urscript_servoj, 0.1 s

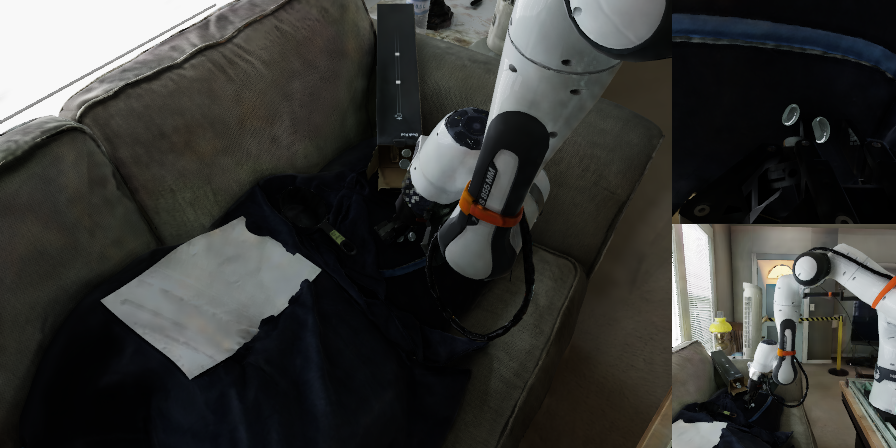R joints -8 52 -9 -123 -24 195 23, 572 -137 84, 32 -10 -94, 20 98 -3, 26. Camera 213 398 818, 46 -48 -74, -72 -69 0
servoj([-0.1415, 0.9044, -0.1594, -2.1432, -0.4161, 3.4111, 0.3969])
rq_move(179)

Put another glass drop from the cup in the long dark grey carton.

servoj([-0.1476, 0.9087, -0.1554, -2.1349, -0.4188, 3.4089, 0.3960])
rq_move(178)
